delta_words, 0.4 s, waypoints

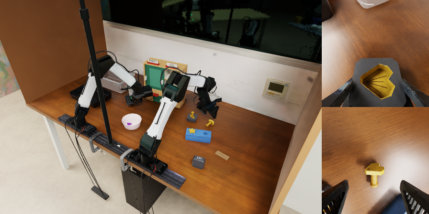R 290 828 1101, 34 94 -5, 54 -24 -81, 78. L -204 868 1314, -30 70 65, 91 0 42, 60. Camera 901, 0 57 82, 100 1 0

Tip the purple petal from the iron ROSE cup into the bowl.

R right 1 down 1 near 1 tipaway 0 open 1 L left 12 down 4 away 12 tipaway 13 ccw 1 tipleft 6 close 41
